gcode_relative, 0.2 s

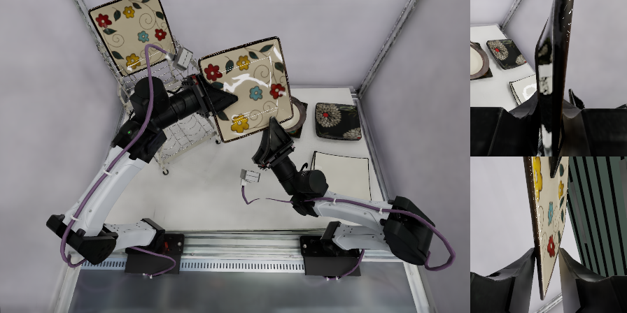R 237 -63 421, 59 57 57, -52 -28 81, 28. L 275 38 481, 59 -81 0, -62 -45 64, 13. Camera -171 15 969, 49 1 -87, 2 -100 -1

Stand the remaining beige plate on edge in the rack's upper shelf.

T1 G91 G1 X-7.3 Y-15.4 Z-22.9 A-0.9 B1.5 C-0.4 S26.5
T2 G91 G1 X2.8 Y2.9 Z1.8 A0.1 B-0.2 C-0.1 S0.0
